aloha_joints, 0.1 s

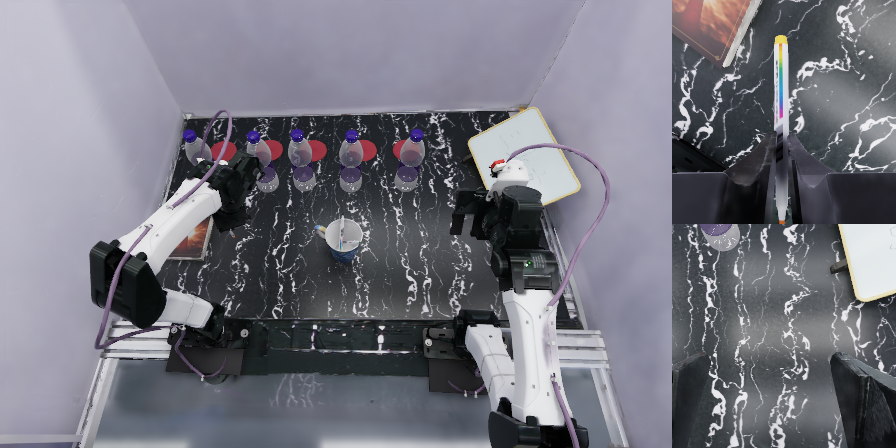R joints 1 37 51 -45 -1 1, 226 -298 248, 86 2 -51, 2 -100 0, 91. L joints -21 78 65 -70 -30 -49, 230 279 146, 30 41 -86, 52 -83 -22, 9. Camera -214 -38 958, 49 5 -87, 6 -100 -3
[-0.369, 1.362, 1.134, -1.219, -0.521, -0.856, 0.10, 0.019, 0.652, 0.884, -0.780, -0.016, 0.025, 1.00]

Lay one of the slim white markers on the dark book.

[-0.277, 1.371, 1.044, -1.113, -0.695, -1.014, 0.00, 0.019, 0.652, 0.884, -0.780, -0.016, 0.025, 1.00]
